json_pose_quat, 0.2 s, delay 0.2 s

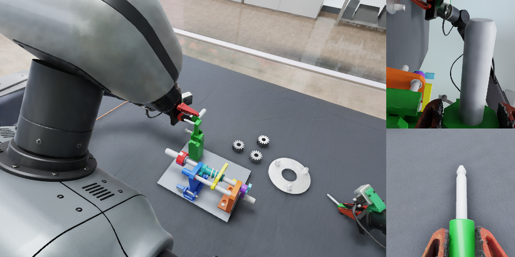R 465 -465 17, 34 62 -71, 87 -50 -2, 14. L 443 50 164, -2 -100 0, 9 0 100, 31. Camera 4 -197 696, 57 33 -76, 50 -87 0
{"right": {"position": [0.465, -0.465, 0.017], "rotation": [0.200, -0.803, -0.458, -0.326], "gripper": 0.014}, "left": {"position": [0.443, 0.050, 0.164], "rotation": [0.707, 0.706, 0.026, -0.040], "gripper": 0.031}}

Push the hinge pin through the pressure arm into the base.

{"right": {"position": [0.465, -0.464, 0.034], "rotation": [0.202, -0.803, -0.457, -0.325], "gripper": 0.000}, "left": {"gripper": 0.000}}
